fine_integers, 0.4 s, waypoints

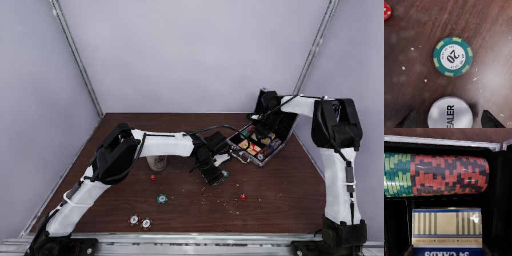R 505 -341 54, 31 0 -95, 66 -72 21, 66. L 274 -75 21, 17 -29 -94, -87 -50 0, 67. Camera -178 6 652, 77 1 -63, 1 -100 0
50526,-34128,5396,27812,11121,4348,6585,27411,-7510,2097,25381,-14741,4432,6686

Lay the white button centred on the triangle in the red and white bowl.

50659,-34094,5431,27756,11049,4594,5170,27196,-7262,1210,25461,-14765,4309,6635
